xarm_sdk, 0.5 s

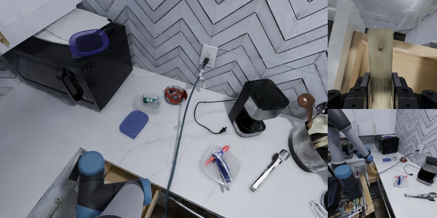R 224 366 2, -4 24 -97, 98 21 1, 21. Camera 157 12 827, 53 24 -81, 41 -91 0
arm.set_servo_cartesian([224.3, 366.1, 2.0, 179.4, -14.3, 102.4])
arm.set_gripper_position(206)

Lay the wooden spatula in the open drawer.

arm.set_servo_cartesian([226.0, 358.5, -28.9, 177.9, -17.3, 109.8])
arm.set_gripper_position(0)
